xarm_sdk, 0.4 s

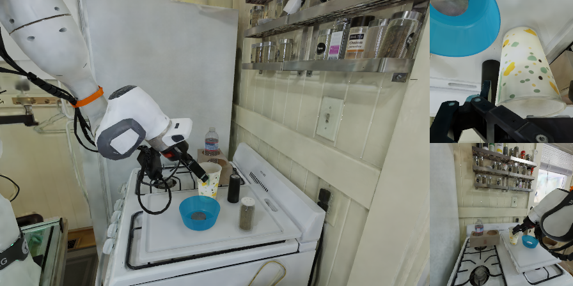R 513 37 172, 62 5 -78, -6 100 1, 87. Camera 245 -545 504, 45 83 -33, 88 -47 4
arm.set_servo_cartesian([513.0, 36.9, 171.7, 179.2, 38.6, -177.1])
arm.set_gripper_position(847)

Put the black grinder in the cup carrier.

arm.set_servo_cartesian([511.1, 18.1, 219.0, 175.7, 28.9, -186.5])
